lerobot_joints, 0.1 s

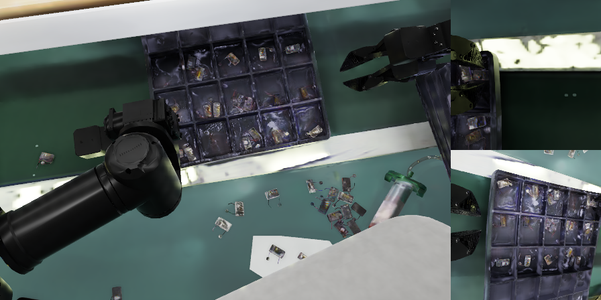R joints -38 -57 40 -92 1 4 65, 518 -254 153, 25 49 -84, 94 10 34, 20. L joints -50 34 -74 -106 158 -67 67, 447 109 54, 14 -9 -99, 99 0 14, 21. Camera 151 50 861, 33 -5 -94, -16 -99 0
{"right_j1.pos": -37.5, "right_j2.pos": -57.1, "right_j3.pos": 39.5, "right_j4.pos": -92.1, "right_j5.pos": 0.7, "right_j6.pos": 4.4, "right_j7.pos": 65.1, "right_grip.pos": 21, "left_j1.pos": -50.2, "left_j2.pos": 33.6, "left_j3.pos": -73.7, "left_j4.pos": -106.2, "left_j5.pos": 157.7, "left_j6.pos": -67.4, "left_j7.pos": 67.4, "left_grip.pos": 23}

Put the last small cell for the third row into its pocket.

{"right_j1.pos": -37.5, "right_j2.pos": -57.1, "right_j3.pos": 39.5, "right_j4.pos": -92.1, "right_j5.pos": 0.7, "right_j6.pos": 4.4, "right_j7.pos": 65.1, "right_grip.pos": 21, "left_j1.pos": -50.0, "left_j2.pos": 33.4, "left_j3.pos": -73.6, "left_j4.pos": -105.7, "left_j5.pos": 157.8, "left_j6.pos": -67.1, "left_j7.pos": 67.1, "left_grip.pos": 23}
